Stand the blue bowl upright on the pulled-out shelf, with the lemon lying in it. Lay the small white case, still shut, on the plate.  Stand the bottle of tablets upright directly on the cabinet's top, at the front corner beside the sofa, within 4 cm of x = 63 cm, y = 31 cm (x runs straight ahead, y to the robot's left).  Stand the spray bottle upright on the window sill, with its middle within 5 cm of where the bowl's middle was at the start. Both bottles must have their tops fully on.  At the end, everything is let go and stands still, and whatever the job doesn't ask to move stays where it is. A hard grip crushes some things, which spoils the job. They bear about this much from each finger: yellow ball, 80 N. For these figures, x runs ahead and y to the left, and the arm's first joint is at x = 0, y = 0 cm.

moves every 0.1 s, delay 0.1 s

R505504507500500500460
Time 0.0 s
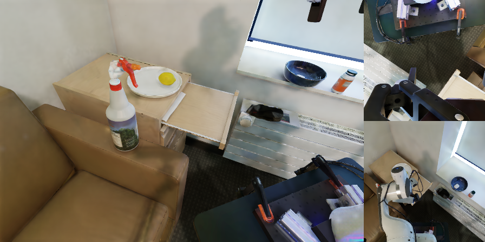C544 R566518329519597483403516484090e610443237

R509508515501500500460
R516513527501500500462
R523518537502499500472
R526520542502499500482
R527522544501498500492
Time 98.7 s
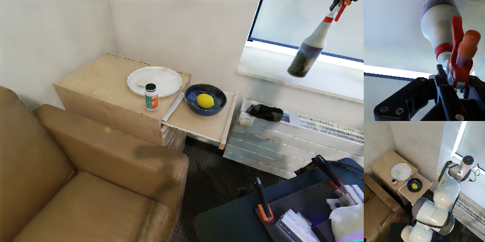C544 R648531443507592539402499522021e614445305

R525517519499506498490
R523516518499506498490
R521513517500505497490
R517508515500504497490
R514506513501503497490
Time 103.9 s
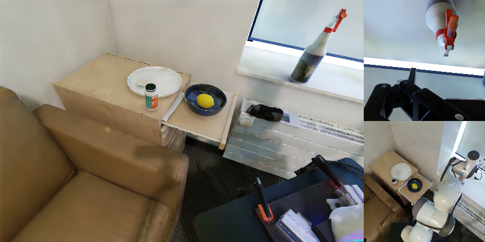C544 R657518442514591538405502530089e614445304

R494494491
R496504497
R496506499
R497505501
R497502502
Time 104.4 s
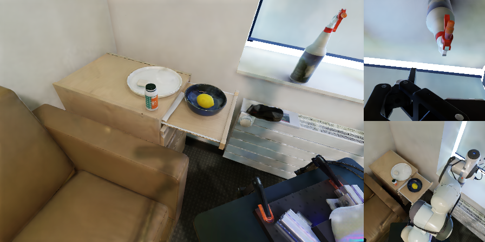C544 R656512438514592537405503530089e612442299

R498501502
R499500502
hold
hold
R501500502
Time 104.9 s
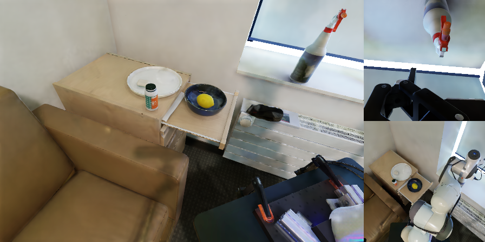C544 R655512438512592537405500530089e613442299

R501500502
R501500502
R501500502
R501500502
R501499502
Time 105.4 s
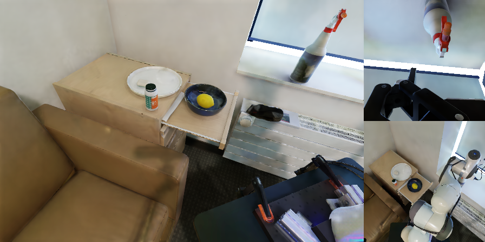C544 R655513438512592537404501530089e613442299

R500499502
R500499502
hold
hold
hold
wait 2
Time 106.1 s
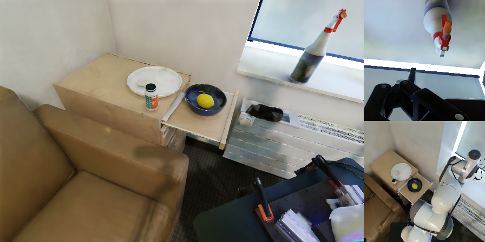C544 R655513438512592537404501529089e613443300

hold
hold
hold
hold
hold
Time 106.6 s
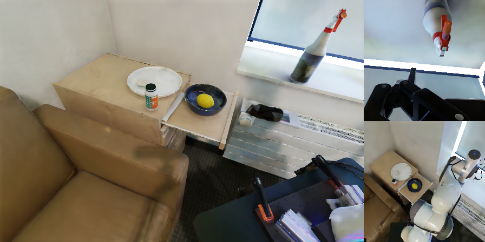C544 R655513438512592537404501529089e613443300

hold
hold
hold
hold
hold
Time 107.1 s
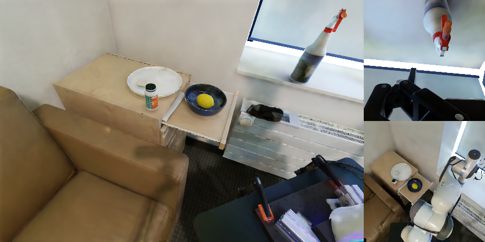C544 R655513438512592537404501529089e613443300

done
